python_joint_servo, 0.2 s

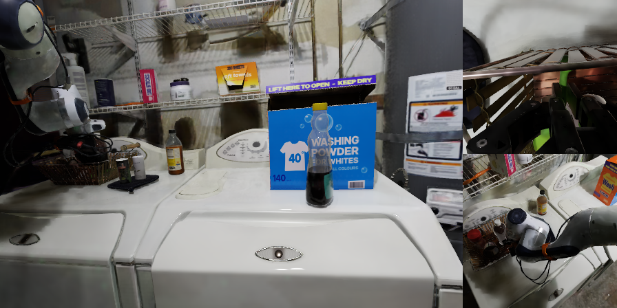R joints 39 46 18 -84 -28 143 43, 482 623 47, 23 18 -96, -46 89 5, 8. Camera 185 -467 250, 69 71 -17, 71 -70 -7
arm.servo_j([0.673, 0.811, 0.314, -1.473, -0.484, 2.503, 0.758])
arm.gripper.move(0.008)

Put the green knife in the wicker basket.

arm.servo_j([0.698, 0.830, 0.291, -1.438, -0.495, 2.485, 0.772])
arm.gripper.move(0.000)
